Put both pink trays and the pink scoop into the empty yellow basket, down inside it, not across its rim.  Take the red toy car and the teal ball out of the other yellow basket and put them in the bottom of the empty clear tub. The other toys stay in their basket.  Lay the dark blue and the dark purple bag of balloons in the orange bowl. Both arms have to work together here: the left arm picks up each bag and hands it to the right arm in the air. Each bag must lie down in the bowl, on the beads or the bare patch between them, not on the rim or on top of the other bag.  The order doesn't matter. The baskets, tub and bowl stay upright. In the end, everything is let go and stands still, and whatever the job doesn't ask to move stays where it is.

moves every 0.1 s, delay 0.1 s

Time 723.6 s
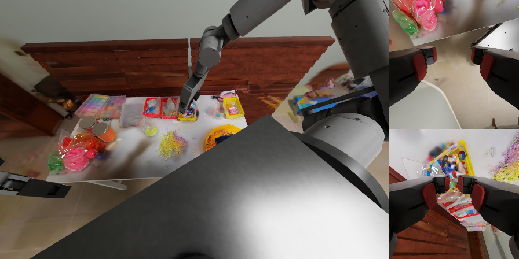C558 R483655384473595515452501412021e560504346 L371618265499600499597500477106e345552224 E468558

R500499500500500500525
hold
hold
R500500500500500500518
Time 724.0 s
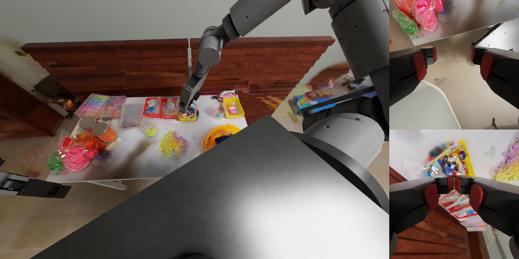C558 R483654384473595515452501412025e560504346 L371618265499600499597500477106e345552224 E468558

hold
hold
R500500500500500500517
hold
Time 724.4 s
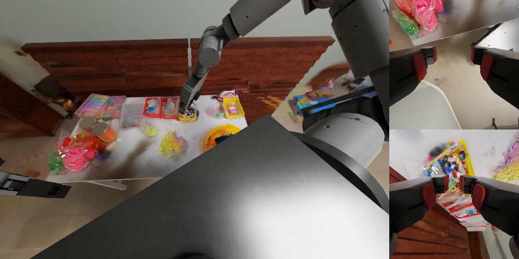C558 R483654384473595515452501412038e560504346 L371618265499600499597500477106e345552224 E468558

hold
R500500500500500500514
R500500500500500500509
hold
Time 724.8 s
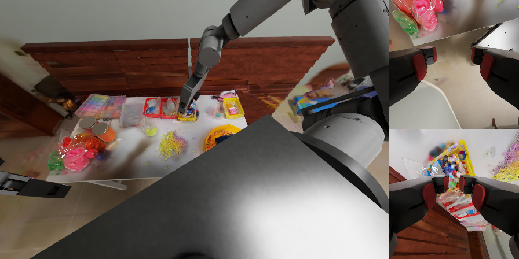C558 R483654384473595515452501412030e560504346 L371618265499600499597500477106e345552224 E468558

R500500500500500500509
R500501500500500500511
hold
R500500500500500500507
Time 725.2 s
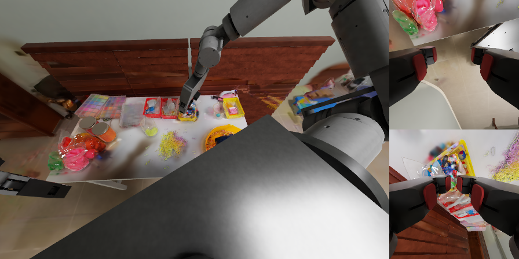C558 R483654384473595515452501412020e560504346 L371618265499600499597500477106e345552224 E468558

R500500500500500500522
hold
hold
R500500500500500500519
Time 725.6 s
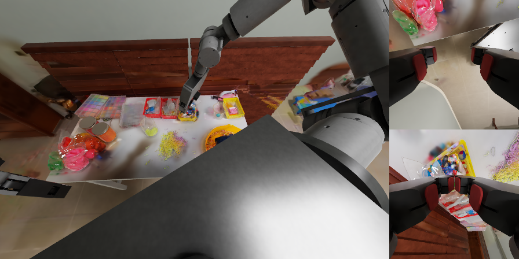C558 R483654384473595515452501412025e560504346 L371618265499600499597500477106e345552224 E468558

R500500500500500500495
hold
R500500500500500500518
hold
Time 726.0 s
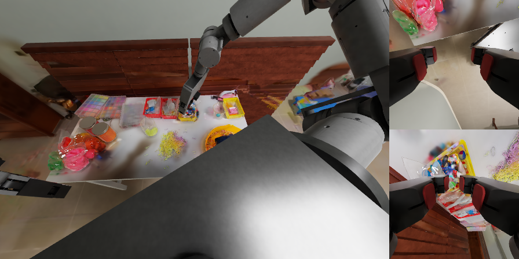C558 R483654384473595515452501412037e560504346 L371618265499600499597500477106e345552224 E468558

hold
R500500500500500500515
hold
hold
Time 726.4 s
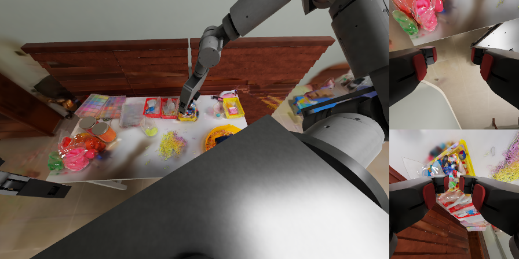C558 R483654384473595515452501412026e560504346 L371618265499600499597500477106e345552224 E468558

R500500500500500500515
hold
R500492500
R499484500500500501512
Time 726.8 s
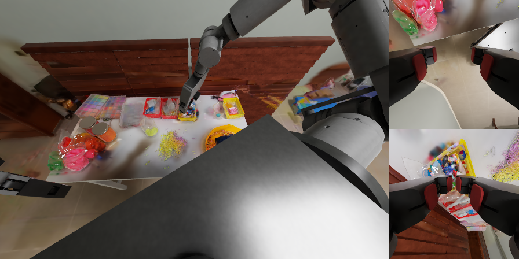C558 R483654384473595515452500412024e560504346 L371618265499600499597500477106e345552224 E468558

R499483499500500501507
R499483500
R500491500500500500540
R500498500500500500540
